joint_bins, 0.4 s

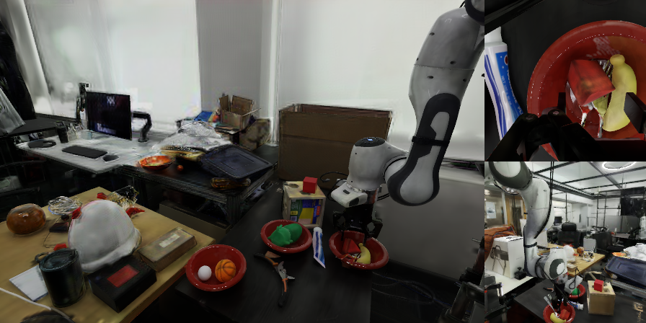R joints -15 49 -1 -124 -46 173 -84, 485 -99 66, 2 -10 -99, -92 -38 2, 63. Camera 247 611 586, 69 -63 -35, -67 -74 0

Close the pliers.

128 128 128 128 128 128 128 182
